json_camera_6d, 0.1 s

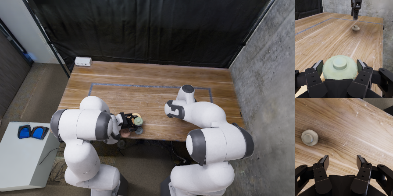R 218 116 1218, -3 51 86, -93 30 -21, 57. L -66 169 1219, 83 -6 56, 38 79 -48, 65. Camera 1215, 2 -52 -86
{"right": {"position": [0.218, 0.116, 1.218], "rotation": [0.369, 0.803, -0.468, -0.929, 0.303, -0.213], "gripper": 0.057}, "left": {"position": [-0.066, 0.169, 1.219], "rotation": [0.419, -0.604, -0.678, 0.377, 0.795, -0.476], "gripper": 0.065}}

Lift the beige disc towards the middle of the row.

{"right": {"position": [0.279, 0.130, 1.247], "rotation": [0.386, 0.796, -0.467, -0.922, 0.318, -0.219], "gripper": 0.058}, "left": {"position": [-0.138, 0.180, 1.207], "rotation": [0.399, -0.601, -0.692, 0.384, 0.795, -0.469], "gripper": 0.025}}
